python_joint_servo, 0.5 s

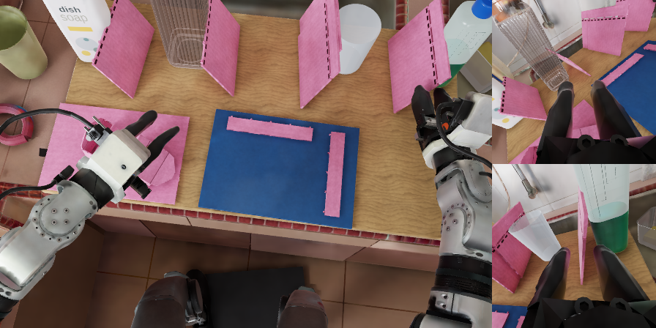R joints -13 -39 -15 19 51 21 12, 381 -338 94, 97 -6 -24, -14 -93 -34, 25. L joints -28 53 -36 -21 -35 22 -2, 345 48 129, 74 -61 -29, -68 -65 -34, 20. Camera 91 -47 698, 32 -3 -95, -9 -100 0
right.servo_j([-0.222, -0.677, -0.262, 0.340, 0.896, 0.365, 0.201])
right.gripper.move(0.025)
left.servo_j([-0.486, 0.920, -0.627, -0.374, -0.608, 0.393, -0.031])
left.gripper.move(0.020)

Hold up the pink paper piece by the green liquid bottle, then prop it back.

right.servo_j([-0.464, -0.648, -0.181, 0.716, 0.785, 0.256, 0.298])
right.gripper.move(0.021)
left.gripper.move(0.021)
